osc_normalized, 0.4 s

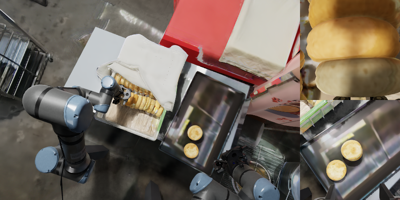R 463 -361 385, 21 27 -94, 86 -51 5, 63. L 470 272 39, 2 -8 -100, -97 -22 0, 24. Camera 321 -58 1346, 18 12 -98, 56 -83 0

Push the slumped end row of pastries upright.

[0.015, 0.002, -0.026, -0.009, 0.013, 0.041, -0.42, 0.003, -0.013, -0.003, 0.000, 0.000, 0.000, 0.44]
